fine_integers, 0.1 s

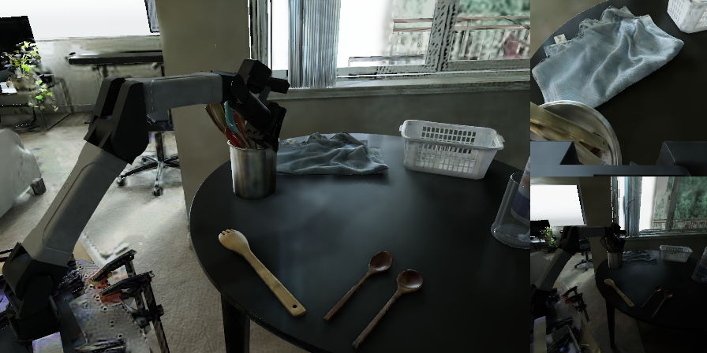R 606 82 153, 74 13 -66, 17 -99 0, 26. Camera 25 -575 518, 58 68 -46, 76 -65 -2
60605,8224,15337,-27904,-2399,-12542,2636

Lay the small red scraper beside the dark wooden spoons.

61142,8279,15485,-27661,-2389,-13039,2656
